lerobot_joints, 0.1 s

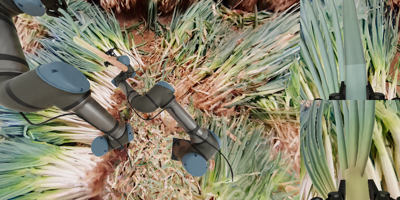R joints -39 -167 -37 -7 110 6, 682 507 253, 26 85 -46, 88 -40 -26, 36. L joints -57 -125 -47 -69 88 -17, 790 628 567, 43 24 -87, 72 -67 18, 29. Camera 219 -40 947, 20 10 -98, 14 -99 -7
{"right_j1.pos": -38.7, "right_j2.pos": -167.2, "right_j3.pos": -36.8, "right_j4.pos": -6.7, "right_j5.pos": 110.2, "right_j6.pos": 5.6, "right_grip.pos": 41, "left_j1.pos": -56.6, "left_j2.pos": -125.4, "left_j3.pos": -47.4, "left_j4.pos": -69.1, "left_j5.pos": 88.2, "left_j6.pos": -16.8, "left_grip.pos": 33}

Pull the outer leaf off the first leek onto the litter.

{"right_j1.pos": -38.7, "right_j2.pos": -167.2, "right_j3.pos": -36.8, "right_j4.pos": -6.7, "right_j5.pos": 110.2, "right_j6.pos": 5.6, "right_grip.pos": 55, "left_j1.pos": -56.6, "left_j2.pos": -125.4, "left_j3.pos": -47.4, "left_j4.pos": -69.1, "left_j5.pos": 88.2, "left_j6.pos": -16.8, "left_grip.pos": 33}
